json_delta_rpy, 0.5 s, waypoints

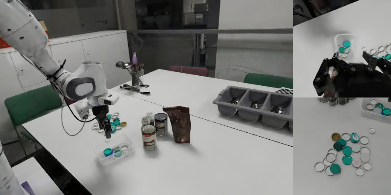R 418 3 129, 0 0 -100, 27 96 0, 88. Camera 47 -666 633, 64 64 -42, 68 -73 -8

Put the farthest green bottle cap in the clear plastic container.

{"arm": {"position": {"x": -1.9, "y": -0.6, "z": 2.6}, "rotation": {"roll": -0.1, "pitch": 0.0, "yaw": -0.1}}}
